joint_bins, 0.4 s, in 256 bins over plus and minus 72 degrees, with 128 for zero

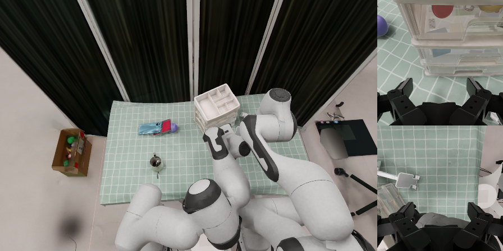R joints 1 -41 -1 -153 -1 113 45, 337 -250 311, 2 0 -100, -100 -1 -2, 85. L joints 70 -46 -118 -132 3 162 -132, 460 -95 86, 59 28 -76, 43 -90 0, 85. Camera -114 50 1233, 49 1 -87, -2 -100 -2

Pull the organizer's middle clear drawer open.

128 128 128 128 128 128 128 255 132 128 127 129 128 129 130 255
